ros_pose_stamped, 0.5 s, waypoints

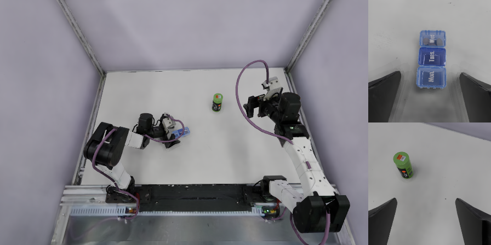R 336 -254 237, 89 31 -34, 34 -94 1, 87. L 299 101 24, 33 -84 -42, -93 -38 2, 87. Camera -169 19 955, 50 4 -87, 0 -100 -4
right_pose: {position: {x: 0.3365, y: -0.2536, z: 0.2366}, orientation: {x: -0.807, y: -0.145, z: -0.565, w: 0.093}}
right_gripper: {position: 0.0866}
left_pose: {position: {x: 0.2988, y: 0.1006, z: 0.0238}, orientation: {x: 0.702, y: -0.467, z: 0.442, w: 0.306}}
left_gripper: {position: 0.0866}

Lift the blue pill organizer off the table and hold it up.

right_pose: {position: {x: 0.3260, y: -0.2227, z: 0.2134}, orientation: {x: -0.782, y: -0.214, z: -0.563, w: 0.159}}
left_gripper: {position: 0.0330}
